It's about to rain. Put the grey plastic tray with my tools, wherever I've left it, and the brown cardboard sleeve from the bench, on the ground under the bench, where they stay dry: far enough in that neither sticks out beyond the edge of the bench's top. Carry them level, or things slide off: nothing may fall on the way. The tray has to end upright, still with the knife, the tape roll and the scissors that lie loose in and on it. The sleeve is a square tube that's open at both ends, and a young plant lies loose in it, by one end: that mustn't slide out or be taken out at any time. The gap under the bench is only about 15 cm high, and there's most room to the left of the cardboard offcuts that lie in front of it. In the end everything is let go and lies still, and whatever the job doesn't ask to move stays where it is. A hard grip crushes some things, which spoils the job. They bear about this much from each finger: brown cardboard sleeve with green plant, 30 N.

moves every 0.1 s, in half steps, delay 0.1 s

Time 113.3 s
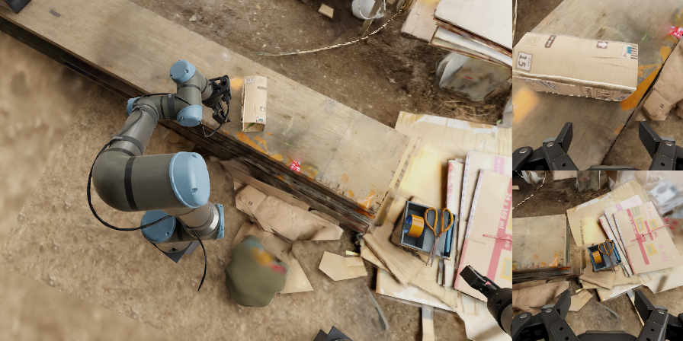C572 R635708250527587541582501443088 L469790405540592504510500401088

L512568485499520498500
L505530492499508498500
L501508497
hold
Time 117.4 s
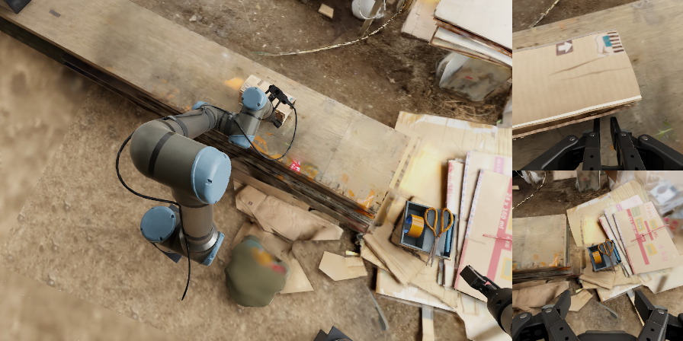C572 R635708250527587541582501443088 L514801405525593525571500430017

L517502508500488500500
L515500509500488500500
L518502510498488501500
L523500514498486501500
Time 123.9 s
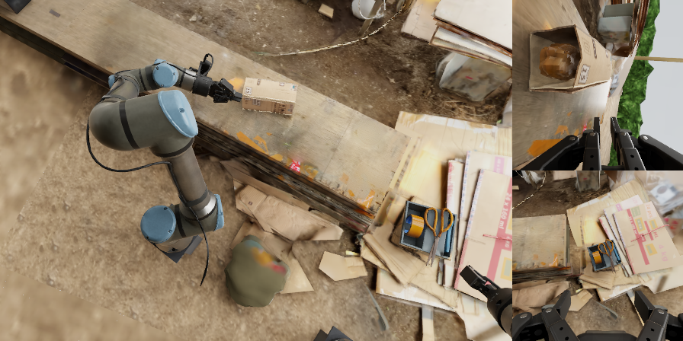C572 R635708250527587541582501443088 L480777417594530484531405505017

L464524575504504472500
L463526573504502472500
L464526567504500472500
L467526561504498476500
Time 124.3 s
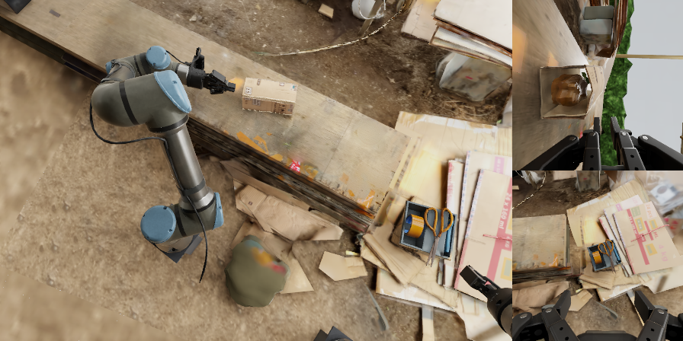C572 R635708250527587541582501443088 L474781430598513482513401502017

L473524550504496481500
L478520537502496485500
L488514522503498489500
L494506509
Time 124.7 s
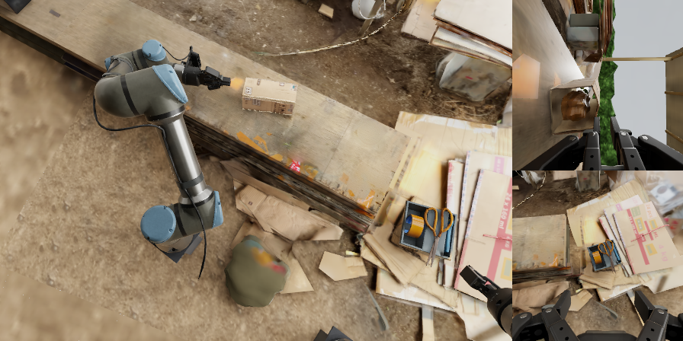C572 R635708250527587541582501443088 L469785438599501484501400500017

hold
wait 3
L509502499
L517504497
L525504494
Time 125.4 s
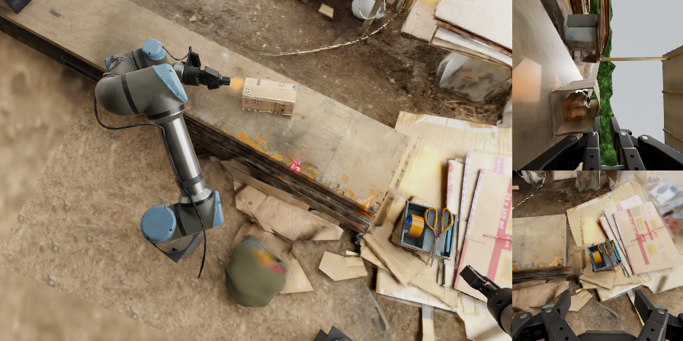C572 R635708250527587541582501443088 L469786439599500484500400500017

L526504493
L525502494
L525502494
L525502494
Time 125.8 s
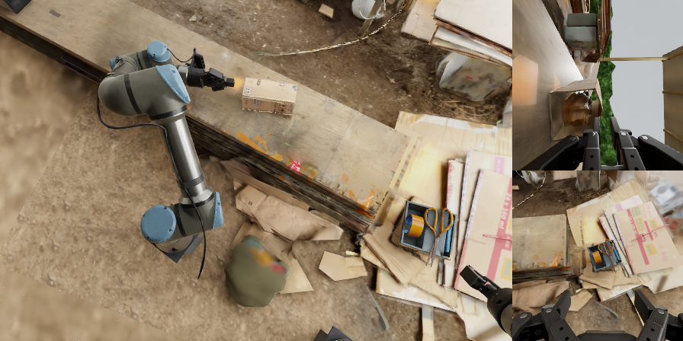C572 R635708250527587541582501443088 L473787438599499484499400500017

L527502495
L527500495
L527500495
L527498495
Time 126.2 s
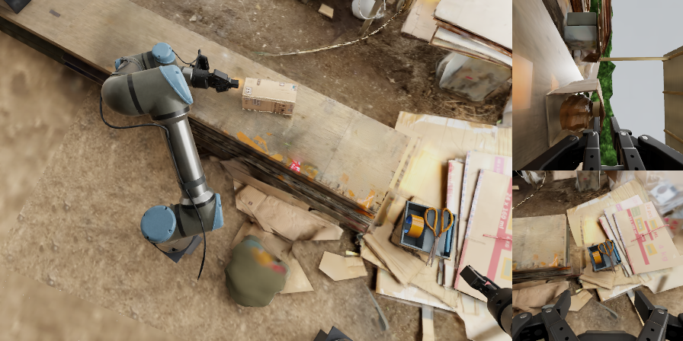C572 R635708250527587541582501443088 L478787437599499484499400500017

L527498495
L526498496
L526498496
L526498496
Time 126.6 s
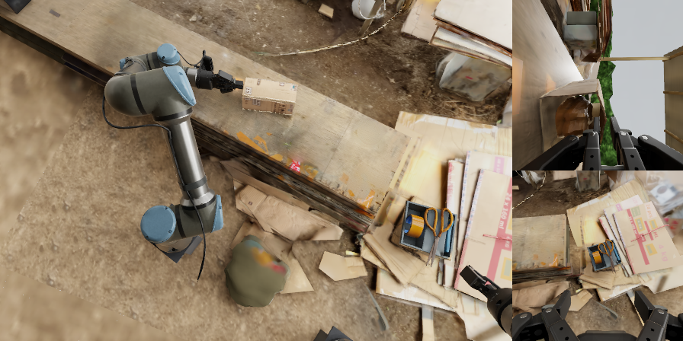C572 R635708250527587541582501443088 L483788436599499484499400500017

L527496495
L527498495
L528498496
L526498496
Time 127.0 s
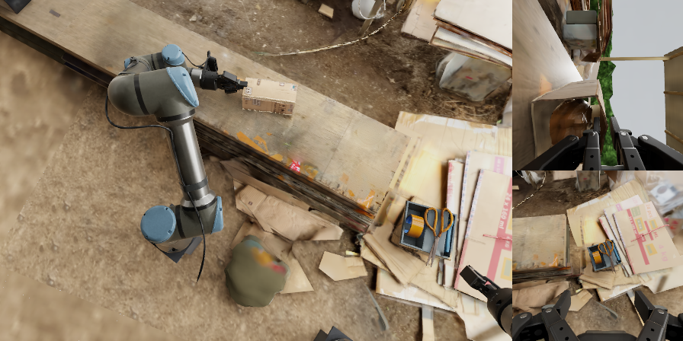C572 R635708250527587541582501443088 L487788435599499484499400500017

L524496497
L515496498
L507498500500500500492
L502498499500500500492
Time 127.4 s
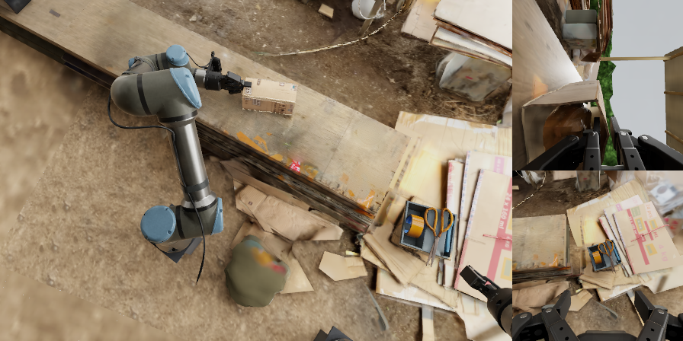C572 R635708250527587541582501443088 L491787435599499484499400500017

L502498499500500500493
hold
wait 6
L500492500499500498500
L500484500498500494500
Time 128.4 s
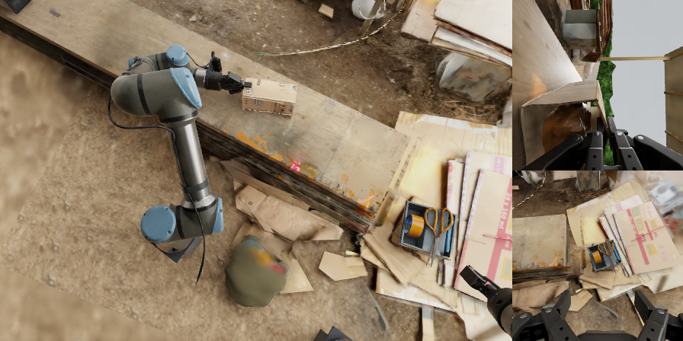C572 R635708250527587541582501443088 L491787435599499484499400500010

L500478500499500491500
L498480501499500491500
L500478500498500494500
L500476500
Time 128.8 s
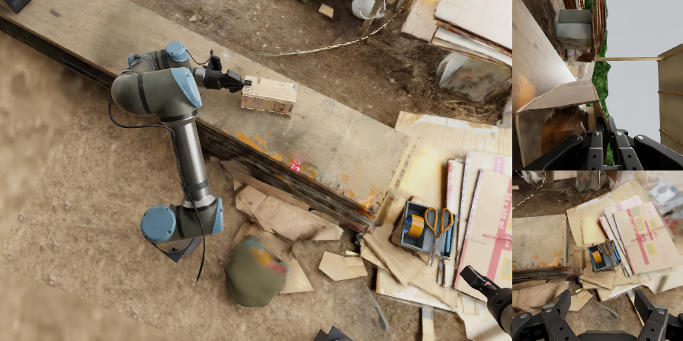C572 R635708250527587541582501443088 L491783435599495485495400501010

L500476500
L498474501
L498484501
L500492500
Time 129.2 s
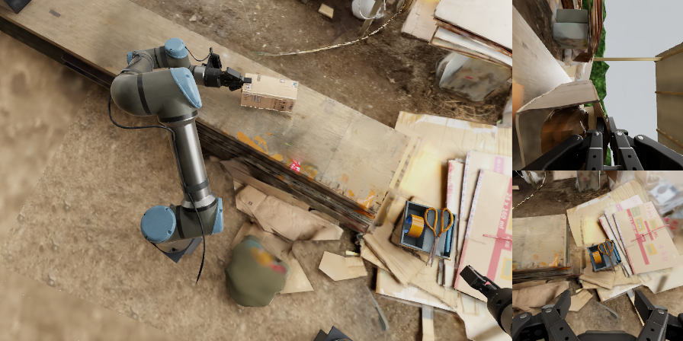C572 R635708250527587541582501443088 L491779435599494485494400501010

hold
hold
L485500498499500498500
L445500485501502497500
L388502464500506496500
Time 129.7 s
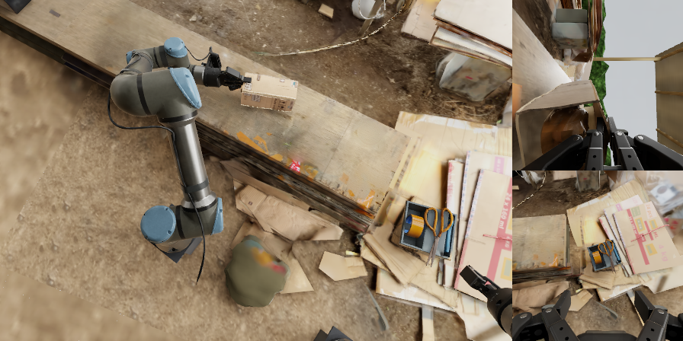C572 R635708250527587541582501443088 L489778434599493484493400501010

L333506437500508496500
L295506411498510497500
L276508384498512497500
L272510360498514497500
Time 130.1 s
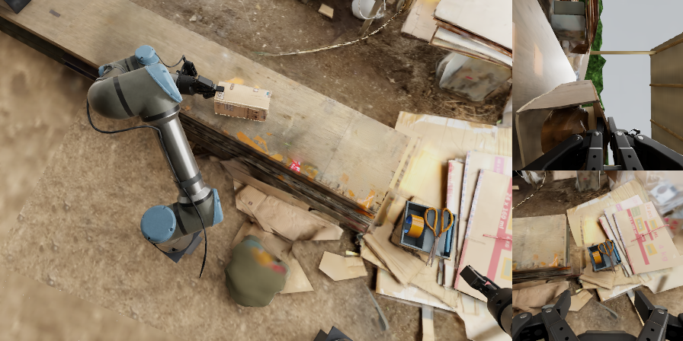C572 R635708250527587541582501443088 L459779422597491479491400502010

L281512343500514496500
L300514335501512497500
L328514336500512500500
L362514353500510500500
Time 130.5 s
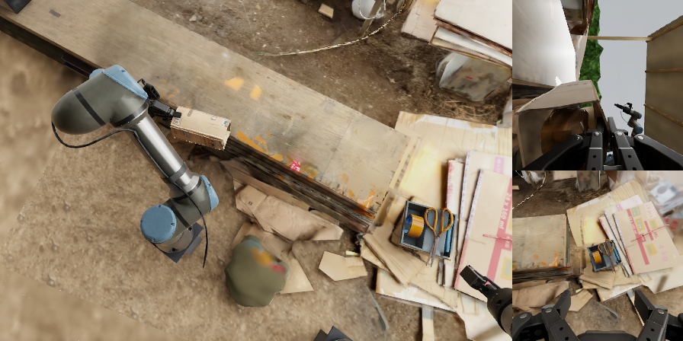C572 R635708250527587541582501443088 L420781393595489471489401503010

L399510381500508500500
L440508424
L476502466
L495500492
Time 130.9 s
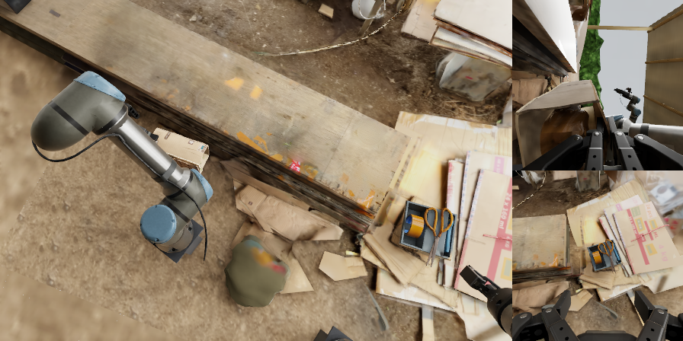C572 R635708250527587541582501443088 L403783374594489467489401504010

hold
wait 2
L492518505
L470566516500492500500
L443634529500482500500
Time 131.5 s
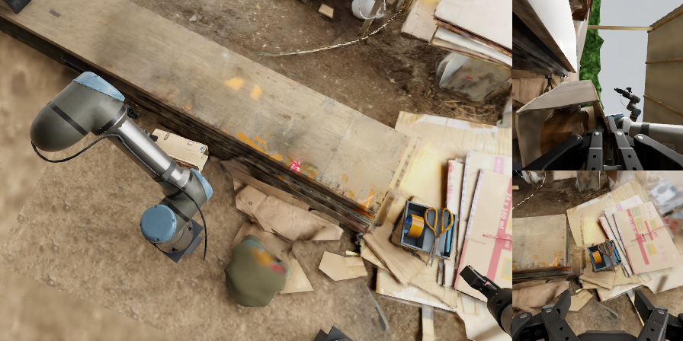C572 R635708250527587541582501443088 L402783373594489467489401504010

L424694533500472500500
L424734529500468500500
L435750517500466500500
L454738503499468498500
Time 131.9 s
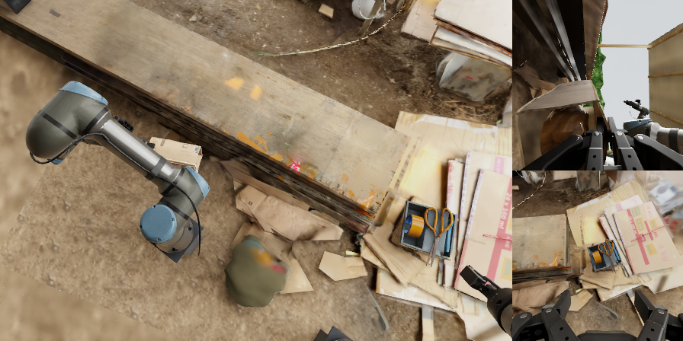C572 R635708250527587541582501443088 L390814379598489481489401502010

L473698495499474498500
L489630493500484500500
L498560497500492500500
L501516497
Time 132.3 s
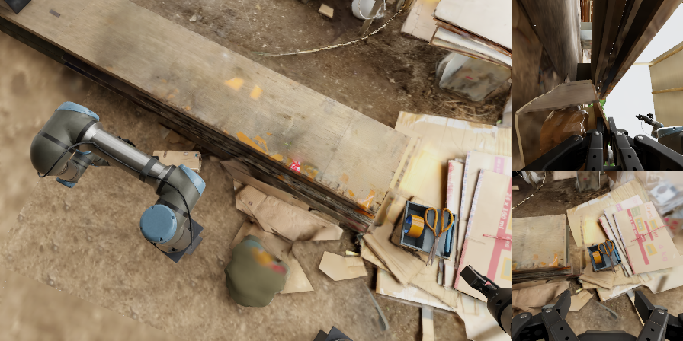C572 R635708250527587541582501443088 L384852379599489498489401500010

hold
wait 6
L506500510500498500500
L522500538502490499500
L543502577502482499500
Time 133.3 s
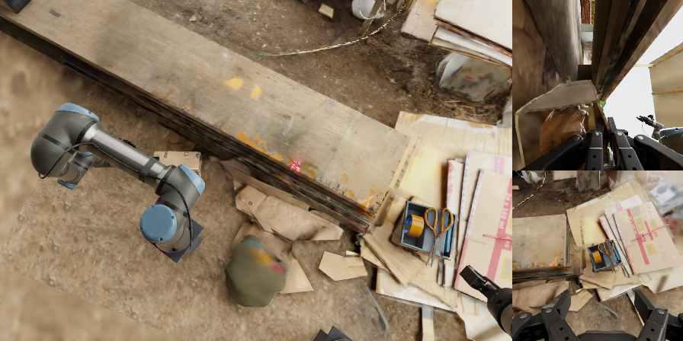C572 R635708250527587541582501443088 L384853380599489500489401500010

L563504607501472497500
L572508625499468498500
L575510630499464498500
L570512626500464500500
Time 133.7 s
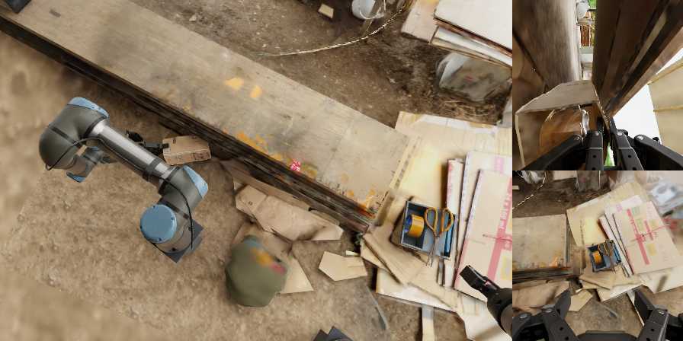C572 R635708250527587541582501443088 L395854399598488517488401498010

L560514611498468501500
L547514586499474503500
L531510554499484503500
L514504522501492502500
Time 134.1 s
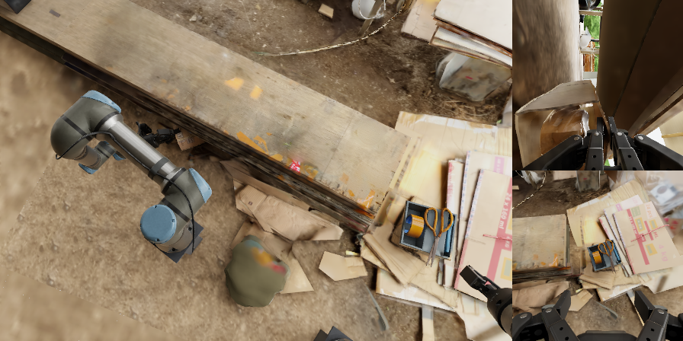C572 R635708250527587541582501443088 L405856417593489535489401496010

L503502505
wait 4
L500506500
L500510500
L500516500
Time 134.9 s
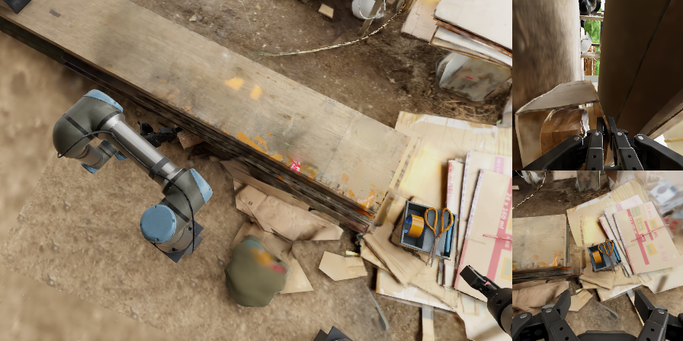C572 R635708250527587541582501443088 L406857420592489538490401496010

L500516500
L500516500500500500510
L500514500500500500510
L500508500500500500509
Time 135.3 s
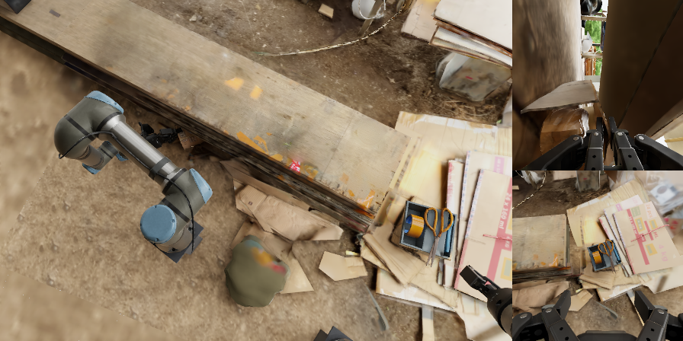C572 R635708250527587541582501443088 L406860420592489538490401496015

hold
L491500496
L484500493
L480500491500498500500
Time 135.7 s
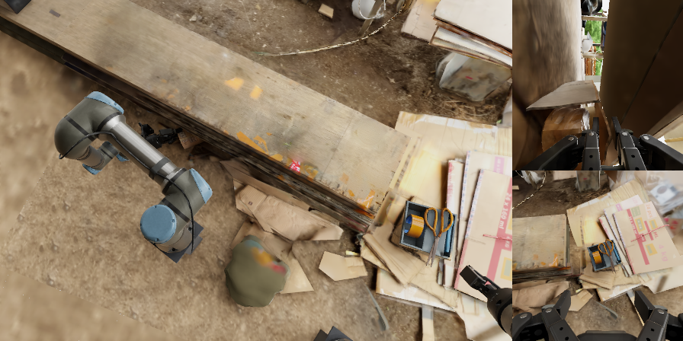C572 R635708250527587541582501443088 L406861420592489538490401496020

L481500493
L481500493499496498500
L484500493
L487500494
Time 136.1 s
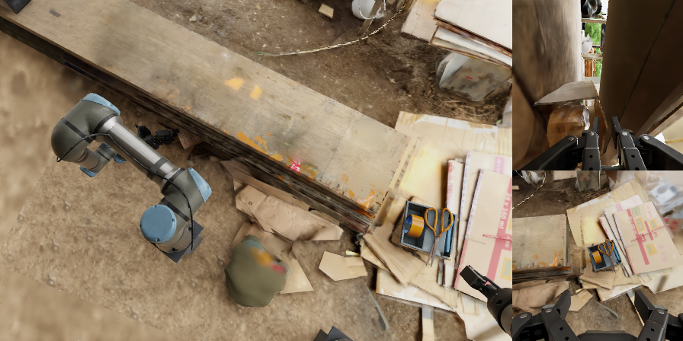C572 R635708250527587541582501443088 L402861419591489539490401496020

L487500494500498500500
L487502494
L490502495
L491500496
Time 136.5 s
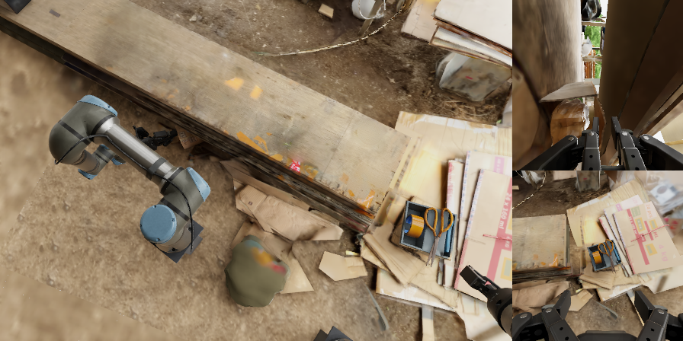C572 R635708250527587541582501443088 L400861418591489541489401496020

L492500498502498499500
L493500497
L493500497
L493500497
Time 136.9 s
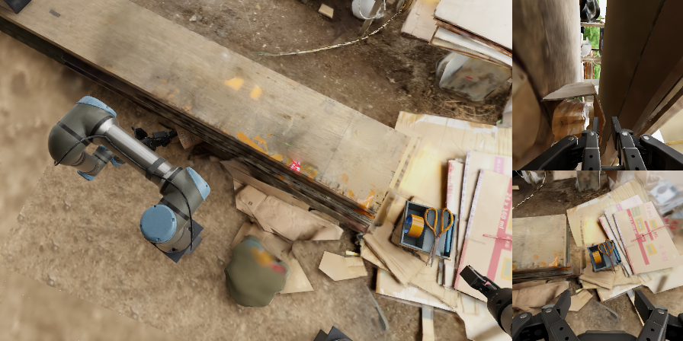C572 R635708250527587541582501443088 L398861417590488541489401495020

L493500497
L494500499
L494500499
L496500498
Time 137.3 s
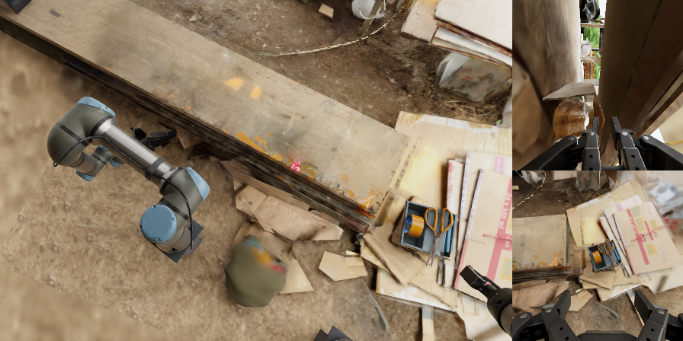C572 R635708250527587541582501443088 L397861417590488541489401494020

L495500496499498498500
L495500496
L496500498
L496500498
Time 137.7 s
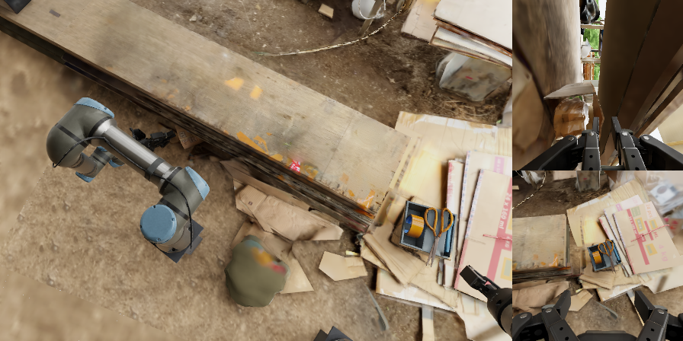C572 R635708250527587541582501443088 L396861416590487542489401495020

L497498499
L497496499
L500496500
hold
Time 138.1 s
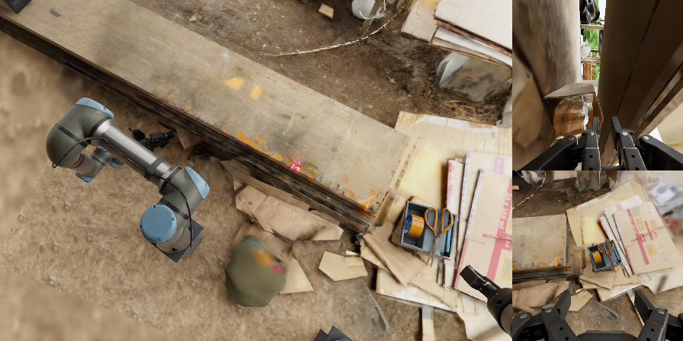C572 R635708250527587541582501443088 L396860416590487542488401495020

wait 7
L504502495500500500481
L509504487500500500481
L513508480500500500483
L517508478
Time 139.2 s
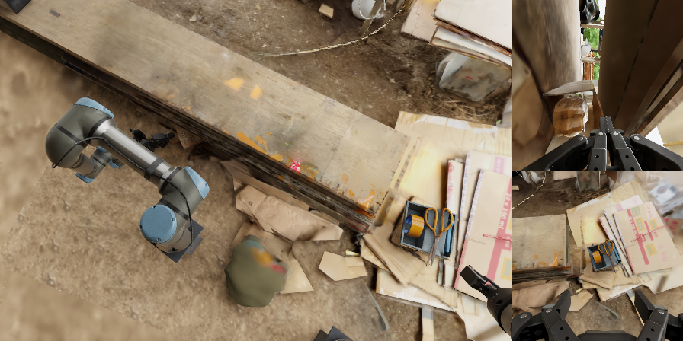C572 R635708250527587541582501443088 L397861415590487542488401495002

L514508482502500499500
L511506484
L509508485
L509506487
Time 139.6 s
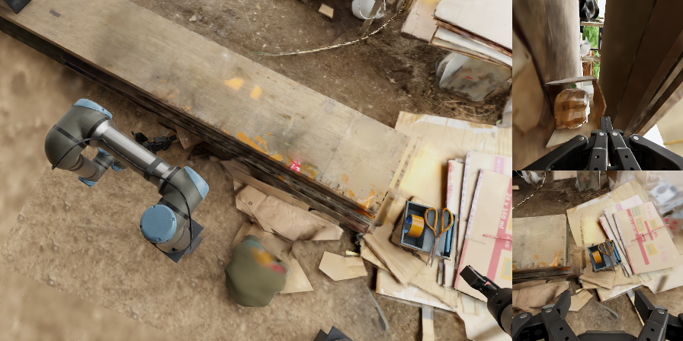C572 R635708250527587541582501443088 L399861411590487542488401494001

L506504494
L513502506
L522502512
L522502512
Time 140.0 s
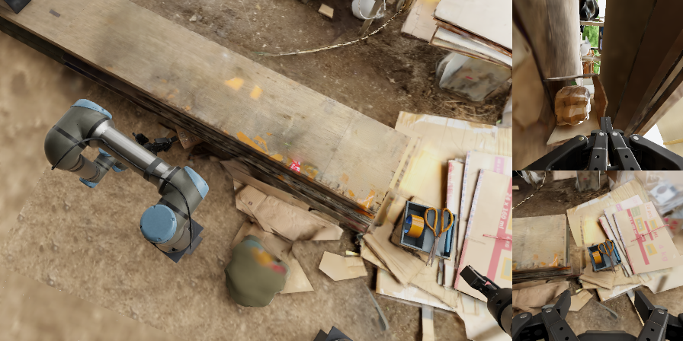C572 R635708250527587541582501443088 L401862411590487542488401494001

L519502512
L523502514
L528502518
L527502516
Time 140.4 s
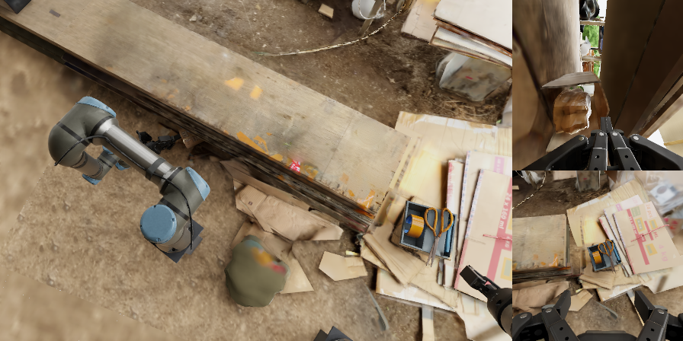C572 R635708250527587541582501443088 L404862414590487542488401494001

L527502516
L530504517
L531504519
L527504516
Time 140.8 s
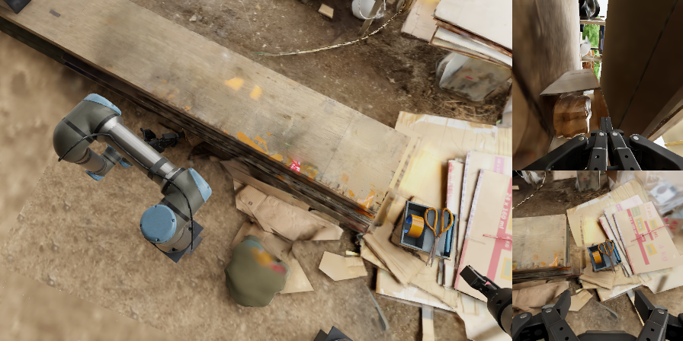C572 R635708250527587541582501443088 L409862417590487542488401494001

L527502516
L528502515
L530502517
L527504516
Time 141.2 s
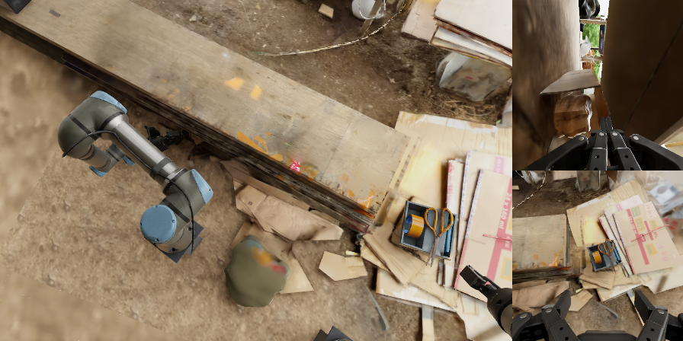C572 R635708250527587541582501443088 L414862420590487542488401494001

L527504516
L528504515
L527502516
L526504515
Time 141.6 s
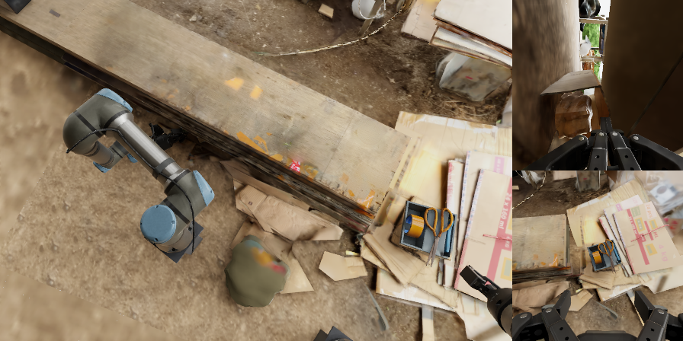C572 R635708250527587541582501443088 L418862423590487542488401494001

L518504510
L517504508
L515502509
L518502510
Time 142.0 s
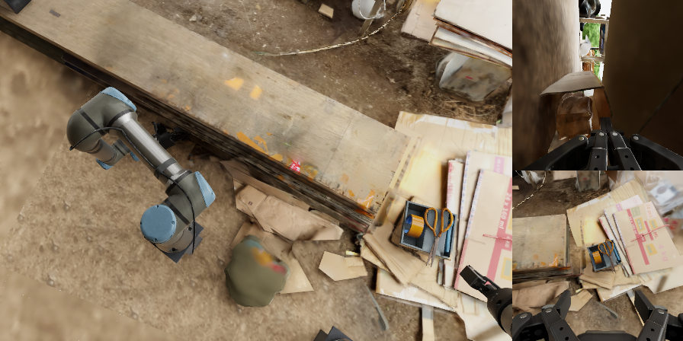C572 R635708250527587541582501443088 L421862425590487542488401494001

L517504508
L516504507
L514504508
L513504506
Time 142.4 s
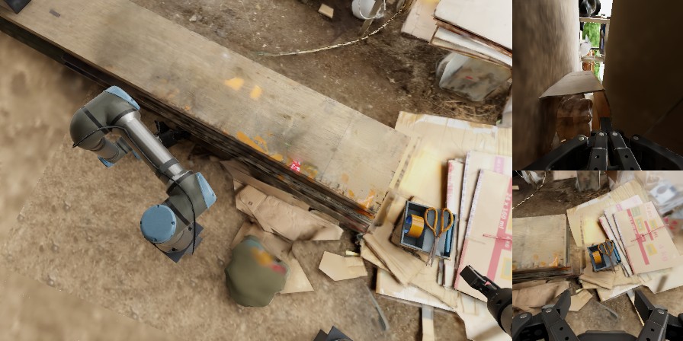C572 R635708250527587541582501443088 L424862427590487542488401494001

L511504507
L512504504
L509502504
L509504504
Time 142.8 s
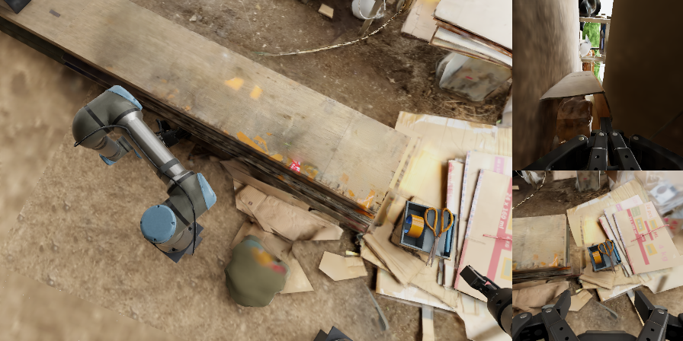C572 R635708250527587541582501443088 L426862428590487542488401494001

L508504502
L509504504
L508502502
L508502502
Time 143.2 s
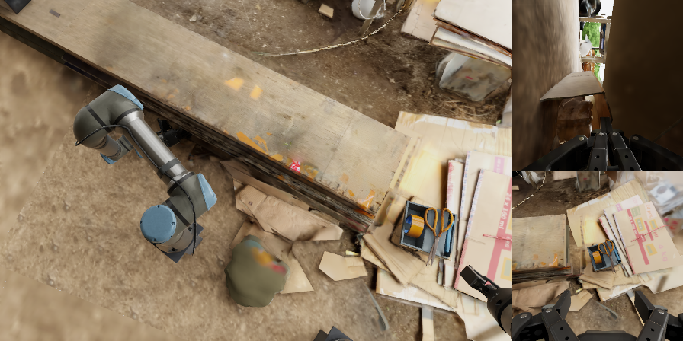C572 R635708250527587541582501443088 L427862429590487542488401494001

L506504501
L506504501
L507504503
L507502503
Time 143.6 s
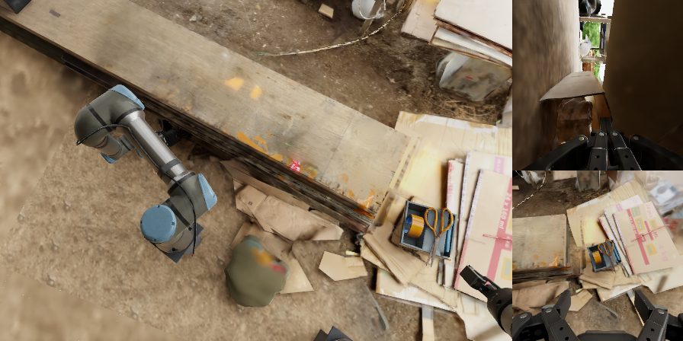C572 R635708250527587541582501443088 L428862430590487542488401494001

L502500499
L497496495
L497496495
hold
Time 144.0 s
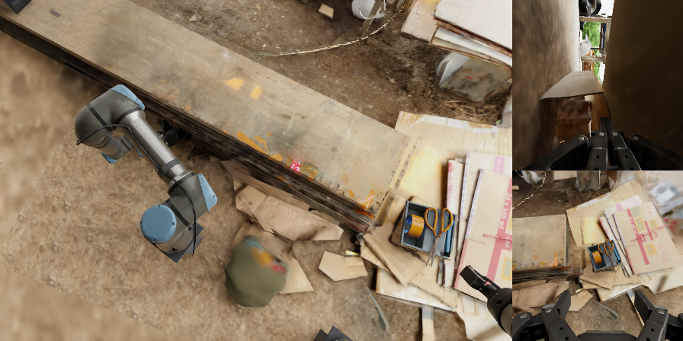C572 R635708250527587541582501443088 L428861429590487542488401494001

hold
hold
L478498491501500497500
L419490466
L349486425502500499500
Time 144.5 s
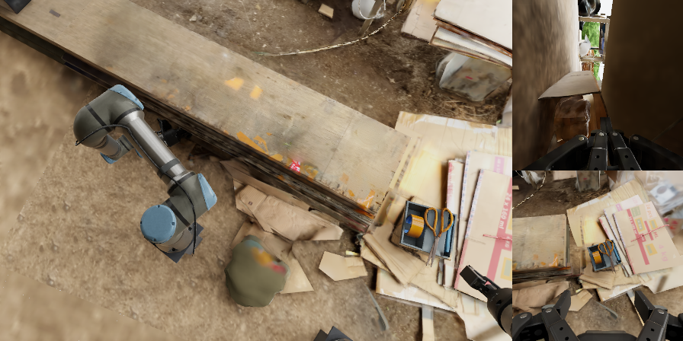C572 R635708250527587541582501443088 L425861428590486542487401494001

L304492384500502504500
L300502359496502509500
L332512360493502511500
L388512398492500510500
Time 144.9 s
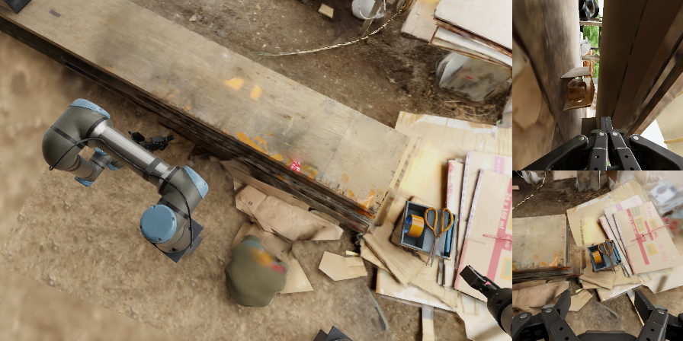C572 R635708250527587541582501443088 L392860408591489541490401495001

L450506451496500505500
L488502489
hold
hold
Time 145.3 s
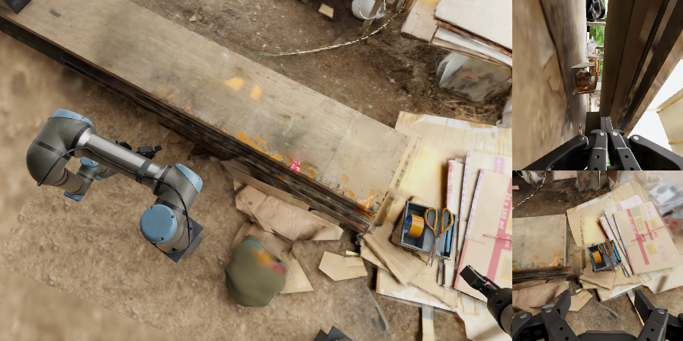C572 R635708250527587541582501443088 L382861398591493541494400497001

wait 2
R503504505
R509518522501506502500
R521538548500514504500
R531562572500524507500
R539584591501530509500
R542608601502536511500
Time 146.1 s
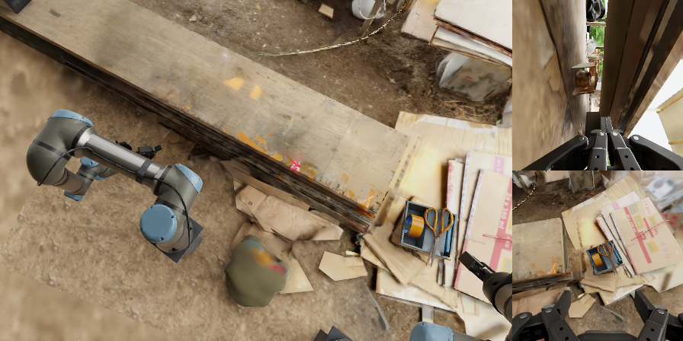C572 R638714257528588539577503437088 L382861398591493541494400497001

R545632606503540512500
R546654603503546512500
R545674597505548511500
R539688584504552510500
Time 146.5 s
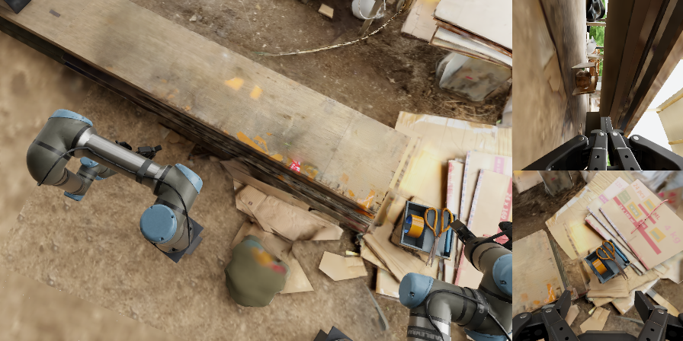C572 R647740279531589532555510417088 L382861398591493541493400497001

R535700568504552510500
R528704548505554508500
R521704527507554507500
R513698506507552507500
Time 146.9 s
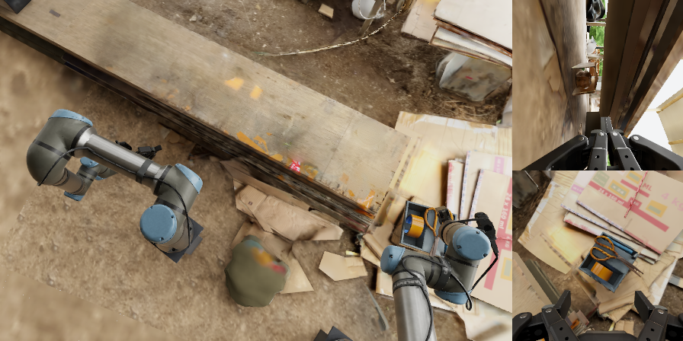C572 R653776291536590524524516404088 L382861398591493541493400497001

R509690487507550507500
R505674473508548505500
R501656464507544503500
R498632459506538501500
